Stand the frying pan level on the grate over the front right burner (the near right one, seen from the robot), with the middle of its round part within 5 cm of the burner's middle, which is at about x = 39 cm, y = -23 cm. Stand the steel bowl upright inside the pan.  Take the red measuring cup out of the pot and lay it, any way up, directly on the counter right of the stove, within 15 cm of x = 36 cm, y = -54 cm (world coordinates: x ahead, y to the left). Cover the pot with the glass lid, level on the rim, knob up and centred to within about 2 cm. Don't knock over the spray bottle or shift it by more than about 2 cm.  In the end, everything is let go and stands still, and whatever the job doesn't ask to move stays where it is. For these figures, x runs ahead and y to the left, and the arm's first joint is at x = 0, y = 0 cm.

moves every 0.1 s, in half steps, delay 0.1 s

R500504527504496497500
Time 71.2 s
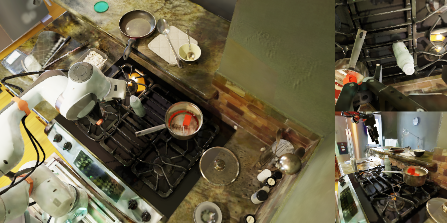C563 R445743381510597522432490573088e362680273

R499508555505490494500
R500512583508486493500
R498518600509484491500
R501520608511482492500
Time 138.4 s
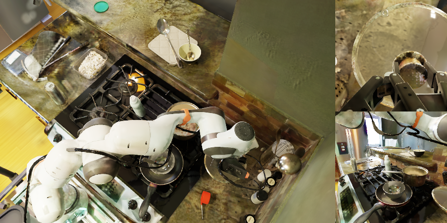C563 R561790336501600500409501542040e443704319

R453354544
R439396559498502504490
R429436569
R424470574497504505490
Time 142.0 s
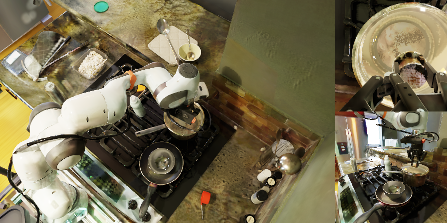C563 R515778386500600500413500550040e415685323

R503510504
R503510504
R502510501
R502510501
R502510501
R503508499
R503508499
R503508499
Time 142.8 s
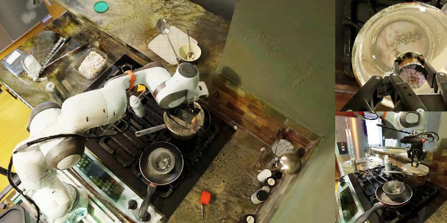C563 R515778386500600500413500550040e415685323

R502508501
R502508501
R500508500500500500524
R500508500500500500524
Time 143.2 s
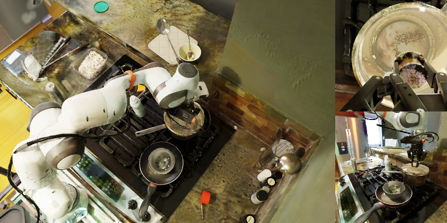C563 R515778386501600500413501550040e415685324

R500508500499500502524
R500504500502500501518
R501494503503500499510
R501486503
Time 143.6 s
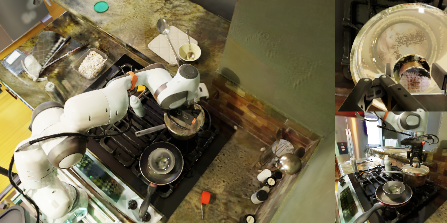C563 R515781386500600499414500550064e416685324

R496484503
R496486500
R496488500
R494492499
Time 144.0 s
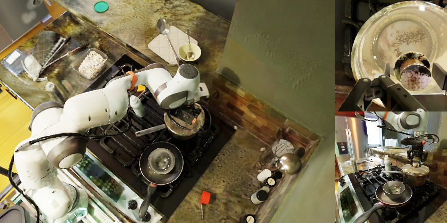C563 R516780386501600500414501550064e416685324

R495496497
R495500497
R495504497
R493482496
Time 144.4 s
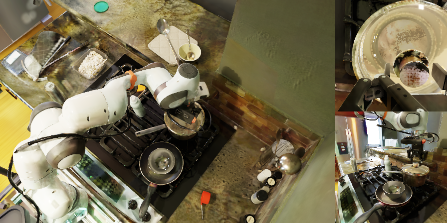C563 R516779386501600501414501551064e415685324

R495458497
R495422497499500502509
R496392498499500502509
R501386498497500501512
R504390497
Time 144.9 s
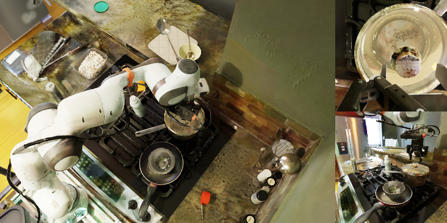C563 R515769386500600501414500550074e414683322

R506414496497500501505
R509436496
R509464496
R509484496
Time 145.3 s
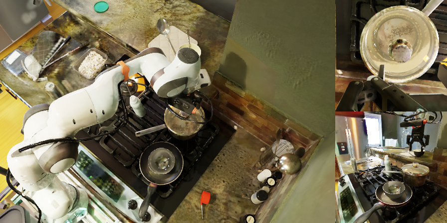C563 R514755386500600502413499550079e412682320

R509496496
R509500496
R511500496
R511500496
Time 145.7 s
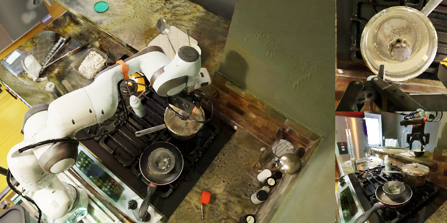C563 R514754386500600502413499550079e412682320

R510500498
R512502499
R509504500
R506504501
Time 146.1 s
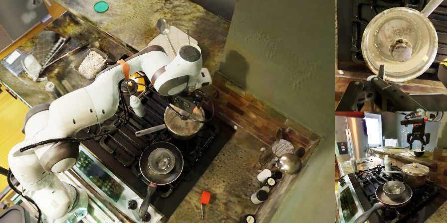C563 R515754386499600502414499550079e413683321

R504502500
hold
hold
R496498498
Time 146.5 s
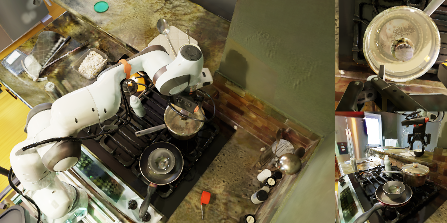C563 R516754386500600501413499550079e414683322

R496498498
R496498498
R496498500
R496498500
R496498500
R496498500
R496498500
R496498500
R496498500
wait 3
